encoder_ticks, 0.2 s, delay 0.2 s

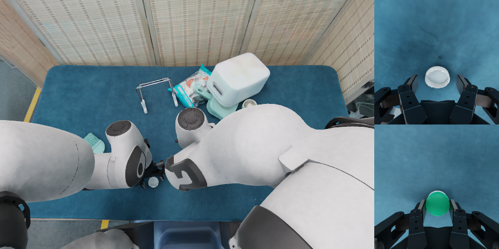R joints 35 8 -4 -158 2 166 66, 333 -51 39, 0 -1 -100, -99 -15 0, 37. L joints 25 7 -48 -166 -21 154 -68, 230 107 22, -33 -12 -94, 33 -94 0, 61. Camera 118 -34 864, 37 -1 -93, -7 -100 -2
2451,2144,2004,254,2069,3936,2802,37,2328,2127,1501,160,1813,3801,1272,61

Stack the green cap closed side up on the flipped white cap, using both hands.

2452,2141,2003,255,2069,3933,2798,0,2323,2124,1500,160,1809,3801,1273,61
